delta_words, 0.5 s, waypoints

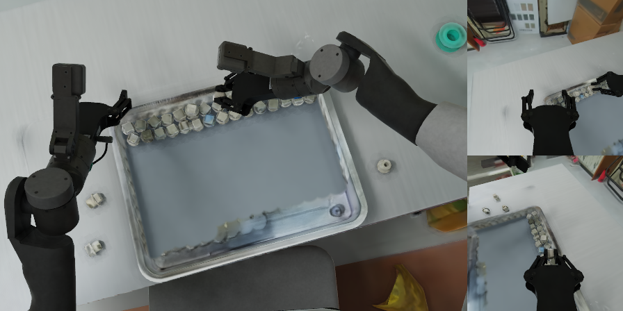R -24 1032 351, -73 68 8, 10 -1 100, 16. L -225 933 319, 7 60 80, 100 1 -9, 72. Camera 1134, 0 98 22, 100 0 0

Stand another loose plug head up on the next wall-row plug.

R left 15 down 16 near 3 cw 5 tipleft 3 close 15
